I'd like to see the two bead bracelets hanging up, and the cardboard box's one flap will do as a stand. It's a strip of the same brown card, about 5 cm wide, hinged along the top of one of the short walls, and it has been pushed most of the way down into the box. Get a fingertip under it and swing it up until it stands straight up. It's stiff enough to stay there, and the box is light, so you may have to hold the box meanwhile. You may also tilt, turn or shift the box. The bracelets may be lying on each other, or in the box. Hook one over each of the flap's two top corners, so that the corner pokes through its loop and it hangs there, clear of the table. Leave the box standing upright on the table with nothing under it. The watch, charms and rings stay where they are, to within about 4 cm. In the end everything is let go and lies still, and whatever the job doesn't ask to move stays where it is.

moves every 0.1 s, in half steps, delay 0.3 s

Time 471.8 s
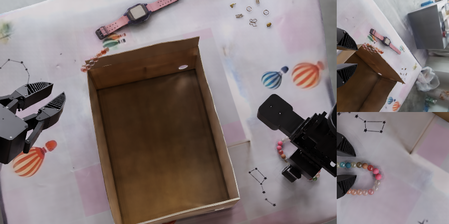C573 R566742295500600499567500574030e622625282 L454682315548559565580500440022e398602206

R502496501500500500484
R503498503
hold
hold
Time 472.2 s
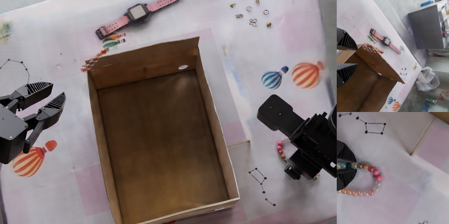C573 R566742295500600499567501574011e622625282 L454682315548559565580500440022e398602206

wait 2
R500486500
R500470500
R496438507503504505500
R492414512506506508500
R491400516509508511500
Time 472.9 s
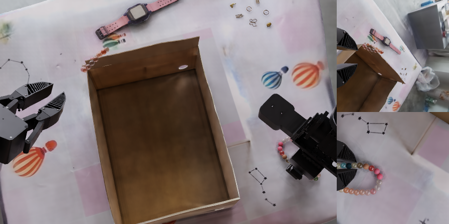C573 R566739295500600499567501574010e624624281 L454682315548559565580500440022e398602206

R485396514511508514500
R487394515511508514500
R487392517511510514500
R479396529511512514500
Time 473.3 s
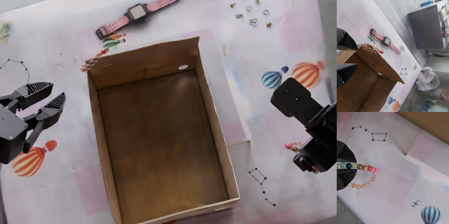C573 R566722297495600503571501571010e632615280 L454682315548559565580500440022e398602206

R468402537512510516500e523466484
R451420552515514519500e514484489
R443438560517518522500
R442466556513514518500
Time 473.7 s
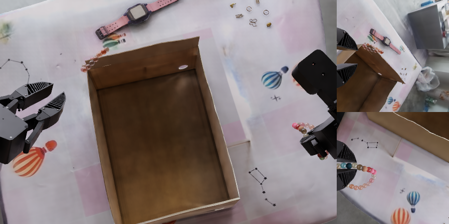C573 R562700301486598511576504565010e639605277 L454682315548559565580500440022e398602206

R446486551510512515500
R447494551510512515500
R449496552511510514500
R448502549509510513500
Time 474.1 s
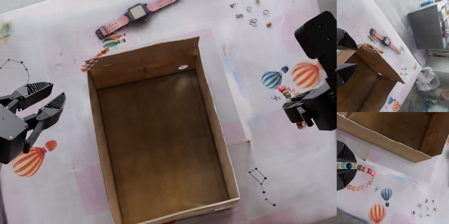C573 R551690313475594523582508557010e640604277 L454682315548559565580500440022e398602206

R448504549509510513500
R450506550507510512500
R450508550506510514500
R449508552509512513500
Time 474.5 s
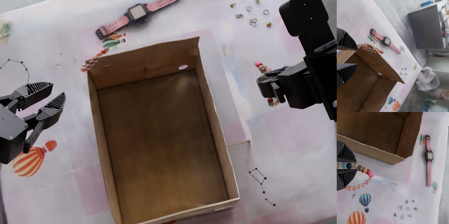C573 R540688324468589533585512552010e635610280 L454682315548559565580500440022e398602206

R458514552506508508500e462542510
R460520553e454540516
R476514541
R474514545
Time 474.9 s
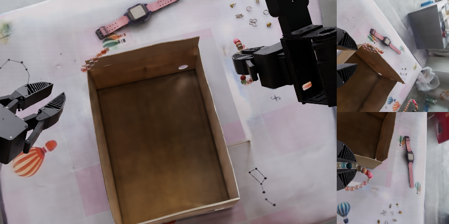C573 R530689335462584540587517547010e629616282 L454682315548559565580500440022e398602206

R471520556
R478516539
R476512518
R465512506
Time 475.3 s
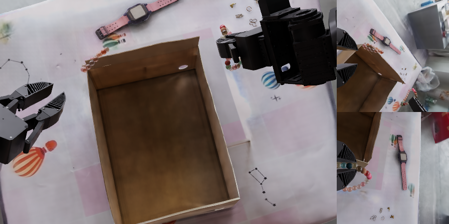C573 R524693344462583540587517546011e621621286 L454682315548559565580500440022e398602206

R459512498
R464510496
R465508492
R469506493
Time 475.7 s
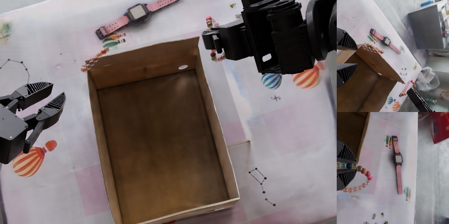C573 R518695348462583541587517546011e614624289 L454682315548559565580500440022e398602206

R476506495
R487504500
R489502501e491512495
R487502500e489514495
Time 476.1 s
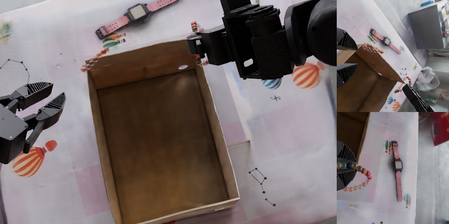C573 R511697346462583540587517546011e609627289 L454682315548559565580500440022e398602206

R483506493
R487508494
R487508496
R490506497
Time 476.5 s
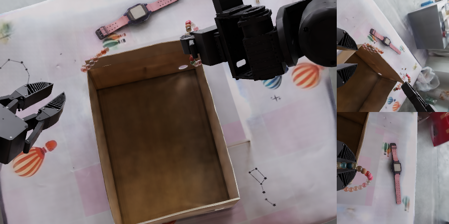C573 R509697346462583541587517546011e607628289 L454682315548559565580500440022e398602206

R494504498
hold
hold
hold
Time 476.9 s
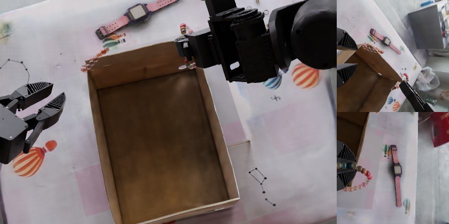C573 R507697345462583541587517546011e605629289 L454682315548559565580500440022e398602206

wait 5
R501500498499502502507
R501500498499502502507
R501502498500500500506
hold
hold
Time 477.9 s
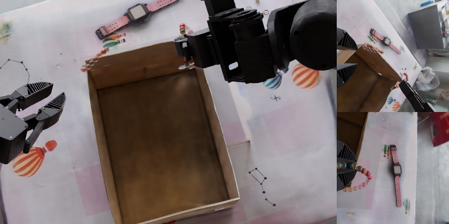C573 R506698345462583541587518545013e605630289 L454682315548559565580500440022e398602206

hold
hold
R502494499500500500507
R503490497500500500506
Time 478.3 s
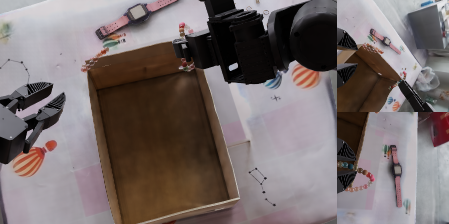C573 R506698345462583541587518545017e605630289 L454682315548559565580500440022e398602206

R507472492500500500505
R510458486
R525454480
R535454473
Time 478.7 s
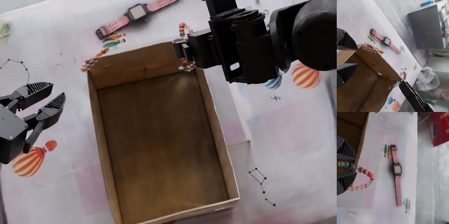C573 R507696345462583541587518545022e606629289 L454682315548559565580500440022e398602206

R547468466
R551478463
R548486464
R527492479
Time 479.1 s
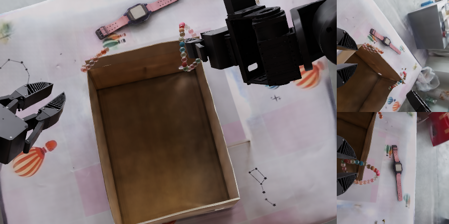C573 R513688340462583541588517545023e613626287 L454682315548559565580500440022e398602206

R522494483
R522492481
R522492481
R517494484
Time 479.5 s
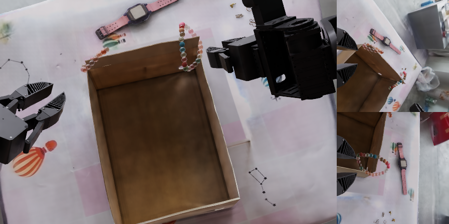C573 R522685335462583541588517545023e623622284 L454682315548559565580500440022e398602206

R514496487
R512496489
R510496488
R510496488e512500487
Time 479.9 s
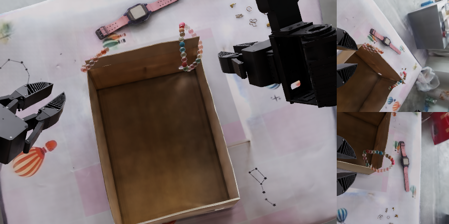C573 R526684332462583541588517545023e627620281 L454682315548559565580500440022e398602206

R510496488e512500487
R509498492
R503498497
hold
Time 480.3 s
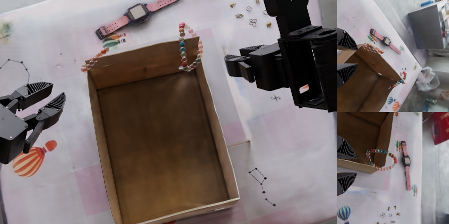C573 R529683331462583541587517545023e630619280 L454682315548559565580500440022e398602206

hold
hold
hold
hold
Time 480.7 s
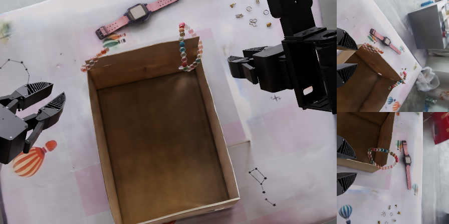C573 R530683330462583541588517545023e631619279 L454682315548559565580500440022e398602206

hold
hold
hold
hold
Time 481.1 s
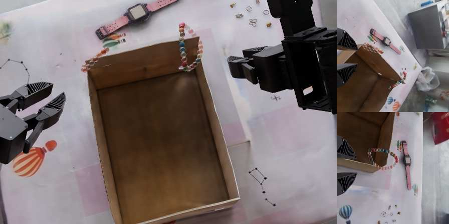C573 R530682330462583541587517545023e631619279 L454682315548559565580500440022e398602206

hold
hold
hold
hold
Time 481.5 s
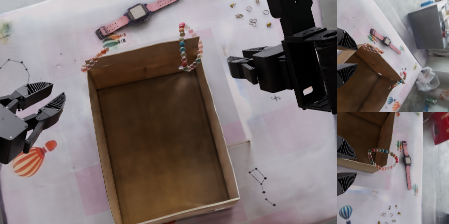C573 R529682330462583541587517545023e631619279 L454682315548559565580500440022e398602206

done
